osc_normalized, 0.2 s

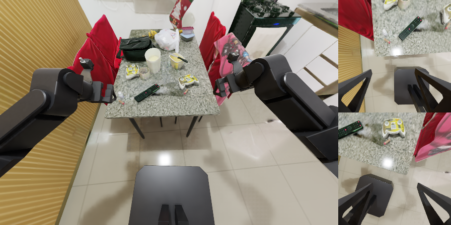R 545 -210 239, 39 14 -91, 34 -94 1, 99. L 488 300 240, 42 0 -91, 0 -100 0, 99. Base. Camera 218 24 581, 52 1 -86, 2 -100 0

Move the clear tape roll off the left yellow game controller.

[0.000, 0.000, 0.000, 0.000, 0.000, 0.000, -0.98, 0.000, 0.000, 0.000, 0.000, 0.000, 0.000, -0.98, 0.063, 0.006, -0.003]
